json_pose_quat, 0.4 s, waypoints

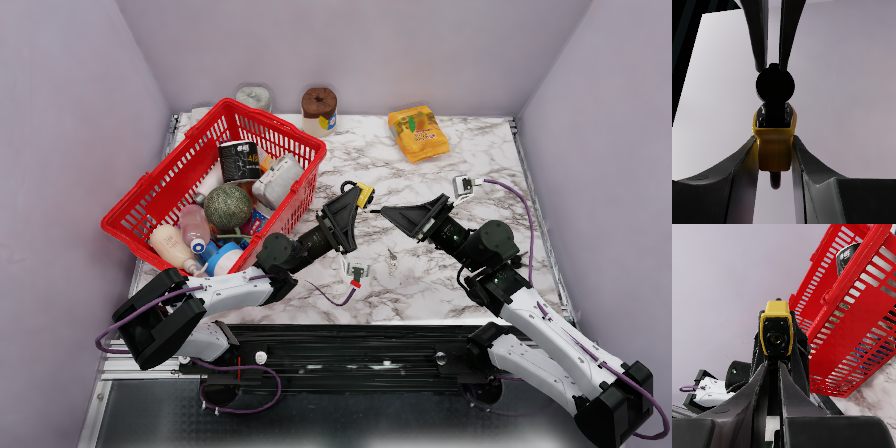R 228 -64 326, 65 74 14, 39 -18 -90, 9. L 256 -1 326, 42 -84 36, 39 -19 -90, 25. Camera -151 56 973, 47 -2 -88, 0 -100 2
{"right": {"position": [0.228, -0.064, 0.326], "rotation": [0.634, -0.649, 0.097, -0.409], "gripper": 0.009}, "left": {"position": [0.256, -0.001, 0.326], "rotation": [0.293, -0.057, 0.565, -0.769], "gripper": 0.025}}

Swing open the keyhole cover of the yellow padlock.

{"right": {"position": [0.210, -0.048, 0.304], "rotation": [0.633, -0.668, 0.078, -0.383], "gripper": 0.008}, "left": {"position": [0.257, -0.004, 0.322], "rotation": [0.288, -0.054, 0.572, -0.766], "gripper": 0.000}}
